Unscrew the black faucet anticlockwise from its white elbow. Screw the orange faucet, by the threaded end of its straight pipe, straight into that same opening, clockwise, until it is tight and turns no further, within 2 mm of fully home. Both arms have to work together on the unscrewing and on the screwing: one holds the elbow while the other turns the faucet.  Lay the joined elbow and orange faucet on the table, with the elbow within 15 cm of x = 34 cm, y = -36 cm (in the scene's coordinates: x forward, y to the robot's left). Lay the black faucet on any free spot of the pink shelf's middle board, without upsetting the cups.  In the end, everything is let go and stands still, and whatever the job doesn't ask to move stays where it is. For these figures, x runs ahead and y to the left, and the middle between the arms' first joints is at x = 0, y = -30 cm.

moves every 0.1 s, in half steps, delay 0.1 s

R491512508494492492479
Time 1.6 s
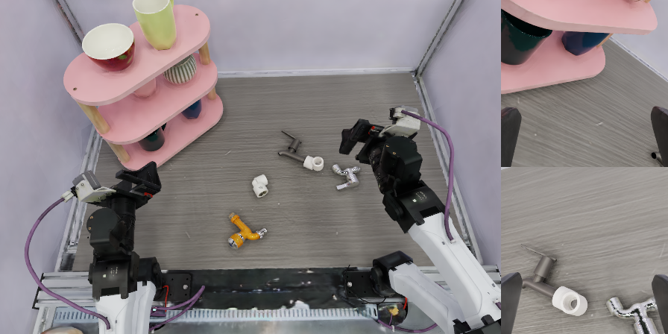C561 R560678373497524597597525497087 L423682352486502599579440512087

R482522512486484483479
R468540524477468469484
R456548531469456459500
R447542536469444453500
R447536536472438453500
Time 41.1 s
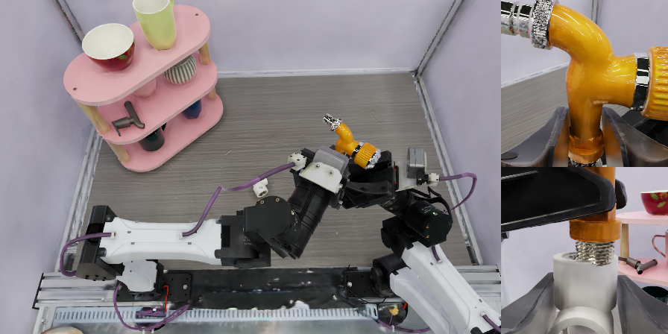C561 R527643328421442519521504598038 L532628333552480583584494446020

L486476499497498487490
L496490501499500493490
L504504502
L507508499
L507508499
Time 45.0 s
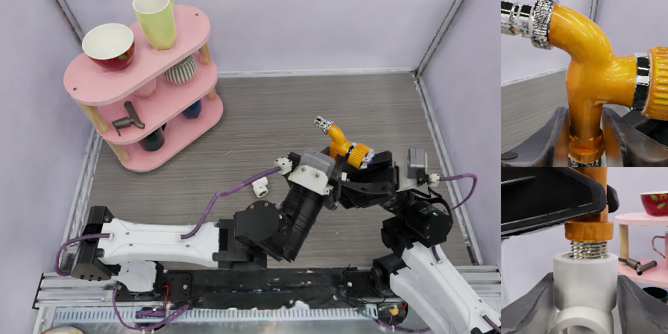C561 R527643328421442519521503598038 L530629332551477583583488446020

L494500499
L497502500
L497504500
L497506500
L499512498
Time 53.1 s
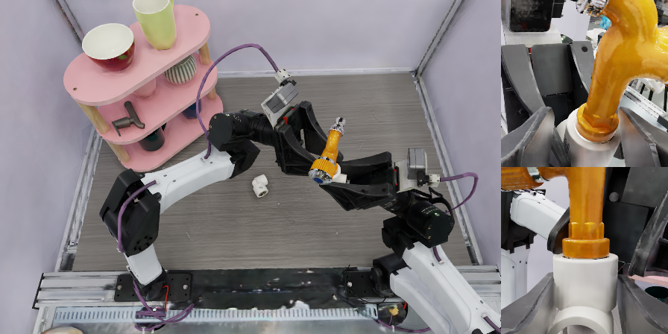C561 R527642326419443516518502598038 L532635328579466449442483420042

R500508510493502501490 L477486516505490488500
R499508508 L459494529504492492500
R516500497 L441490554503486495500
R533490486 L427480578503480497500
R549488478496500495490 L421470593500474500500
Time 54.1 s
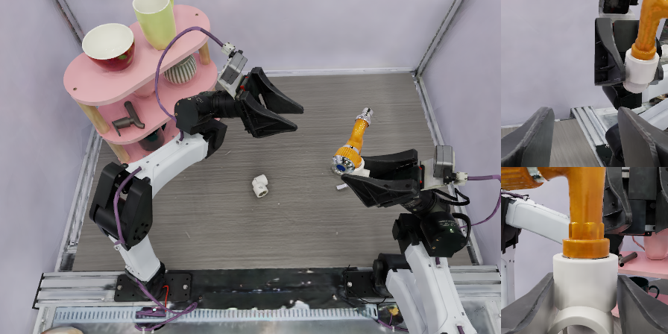C561 R536640329420447528528509596038 L516634357589463475469488406042

R471618641429510457490 L442444543503484500500
R470634646426514454490 L454450530503490500500
R471650641427514449490 L471460508
R472656629430516446490 L484462493
R474664620435516442490 L490468485
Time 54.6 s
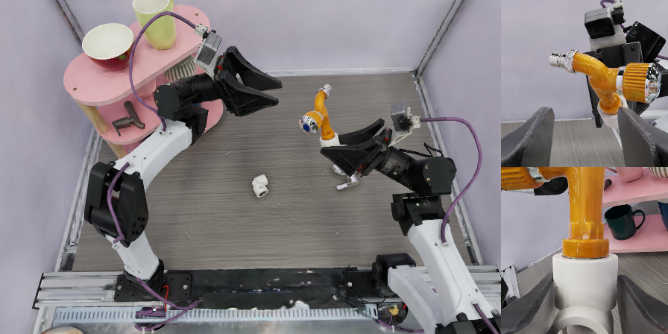C561 R531655353414480546537537585038 L507630368592463486481488403042

R474666607439514441490 L492472484
R475668593441510437490 L492472484
R475658580445506436490 L492472484
R476652569447500435490 L492476484
R477652560447496435490 L493484488
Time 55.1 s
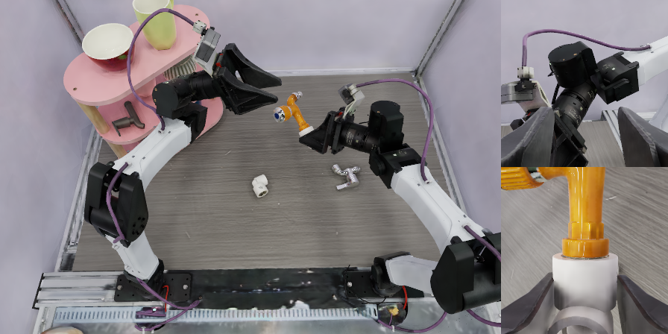C561 R525685376421531553561552560038 L507628368591462485480489403042

R478656549444494435490 L494494489
R481658539441492435490 L495494491
R487644521450490445490 L496494493
R492630506459490459490 L498494494
R500608487473492476490 L499496496
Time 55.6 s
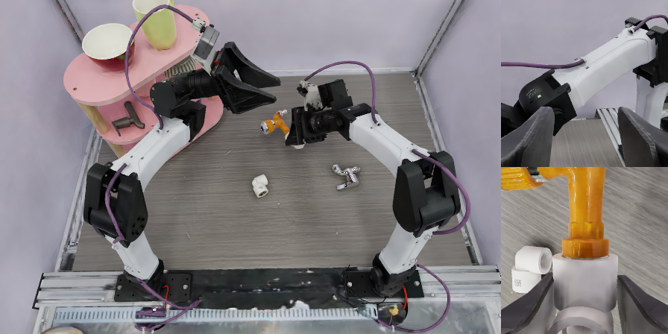C561 R521714389443574536580541543038 L506627367592463484478488403042

R498584481484490490490
R493566485493490498490
R487566485498490504490
R486564483497490505490
R485558481495490507490
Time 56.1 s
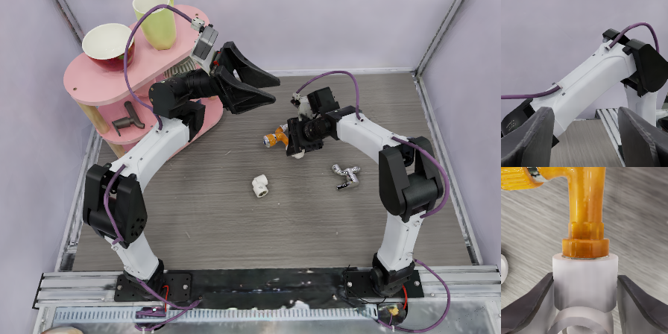C561 R523728389452582530585535540038 L506627366592463484478488403042

R482542484496488508490
R481532487499488508490
R483524483496488508490
R483522480496488508490
R484518477494490508490
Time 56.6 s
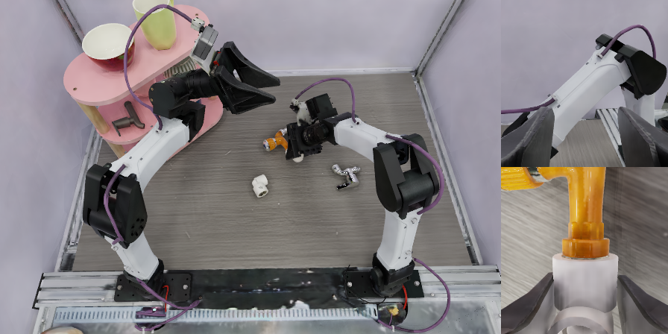C561 R523733390452582531585535540038 L506627366592463484478488403042

R485518476494490508490
R487518475492490506490
R487518475492490506490
R487516475492490506490
R487512477492490506490
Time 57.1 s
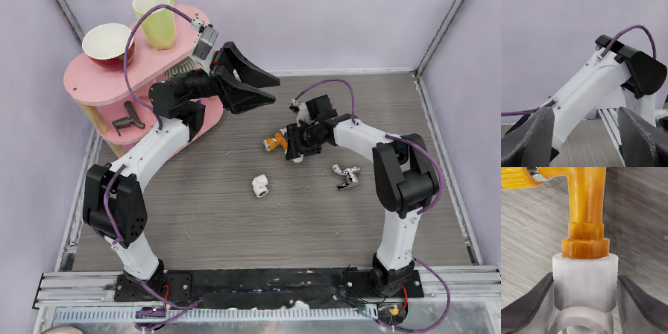C561 R522734390451582531584535541038 L506627366592463484478489403042

R489510478491492505490
R493510482493494504490
R499508486493498501490
R503508487
R502506490
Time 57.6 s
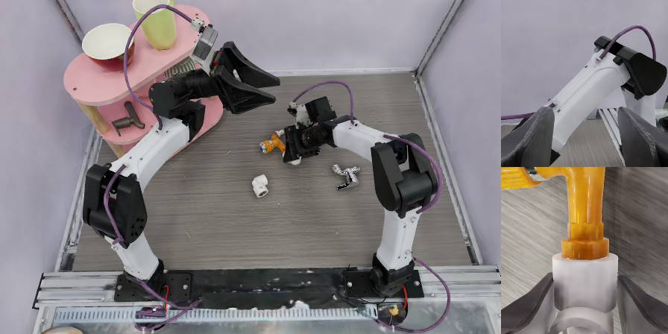C561 R520735388447580528581539544038 L506627366592463484478489403042

R504506492
R505504493
R506504495
R506504495
R505502496
R505502496
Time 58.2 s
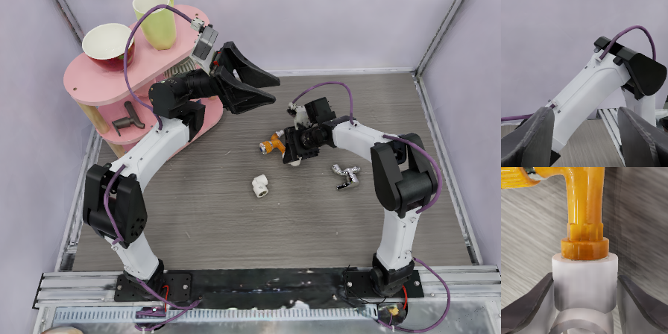C561 R520735387447580527581539544038 L506627366592463484478489403042

R504502499
hold
hold
hold
hold
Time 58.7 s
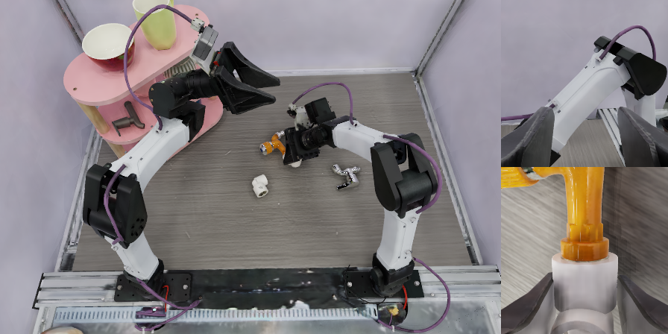C561 R521735387447581526581539543038 L506627366592463484478489403042

R503500503
R503500503502502499516
R503500503502502499516
R501500504502502499516
R499496508
R496494511506500501500
R496492511506498501500
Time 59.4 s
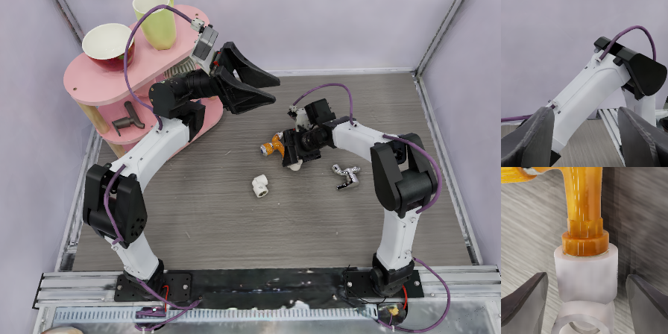C561 R521736386449582524582539542052 L506627366592463484478489403042

R496492511507498502500
R496492511505498503500
R496492511
R502476509
R508460506
R515442506
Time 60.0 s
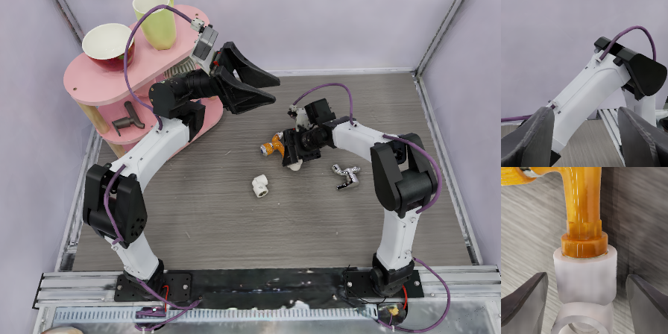C561 R521736386449582525582539542052 L506627366591463484479489403042

R519422505
R523394509505498503500
R525370508507498505500
R521362503507498505500
R520366496504498505500
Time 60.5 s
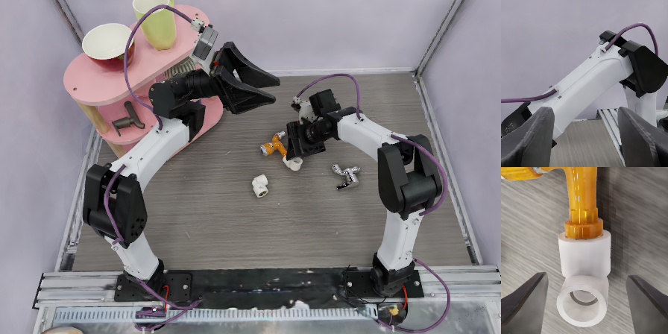C561 R524727388450583525583538542052 L506627366591463484479489403042

R518392488
R517412483
R515440480
R512452483
R508458488
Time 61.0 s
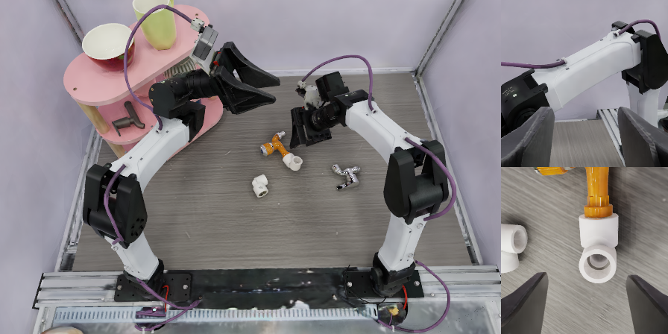C561 R526715388450583525583538542052 L506627366591463484479489403042

R506458492504498505500
R506456498507498505500
R504454499508498506500
R503458500508498506500
R501468502507498505500
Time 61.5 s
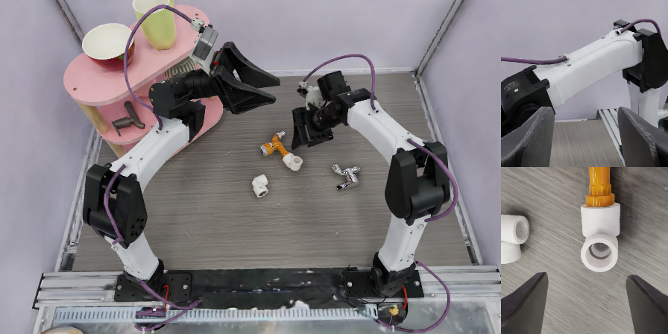C561 R527712387449583525582538542052 L506627366591463484479489403042

R500488500
R499506498
R500514497
R500512497
R500512500
R500512500
R500512500
R500512500
R500512500
R502512499
R500512500
R502512499
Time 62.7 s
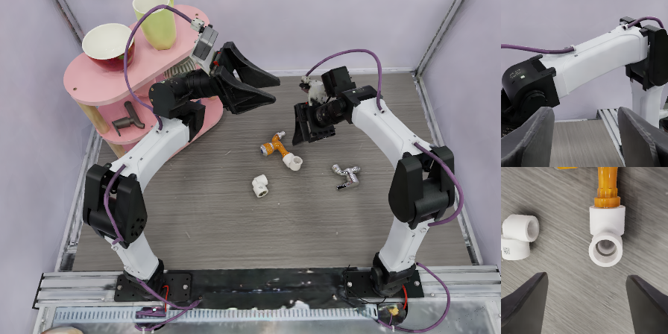C561 R527708387447581527581539544052 L506627366591463484479489403042

R502508499
R502504499
R502502499
hold
hold
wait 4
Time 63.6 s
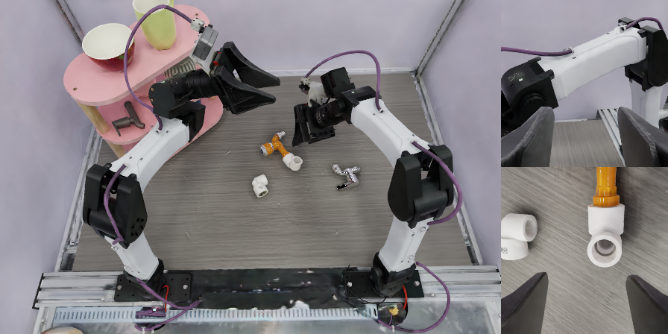C561 R527709387447581526581539543052 L506627366591463484479489403042

hold
hold
hold
hold
hold
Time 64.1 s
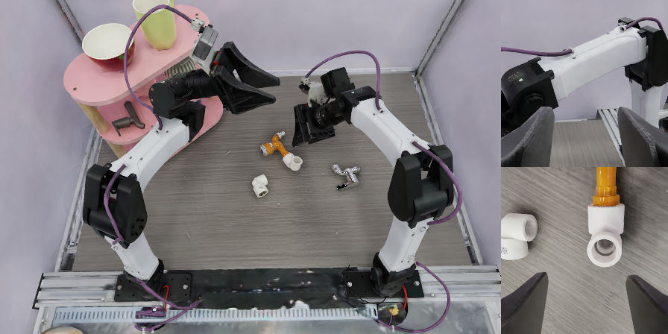C561 R527709387447581526581539543052 L506627366591463484479489403042

hold
hold
hold
hold
hold
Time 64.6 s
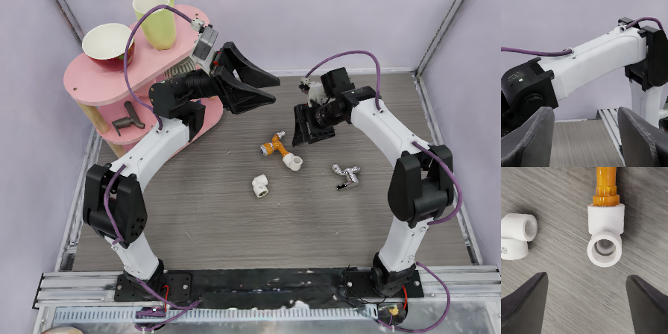C561 R527709387447581526581539543052 L506627366591463484479489403042

done
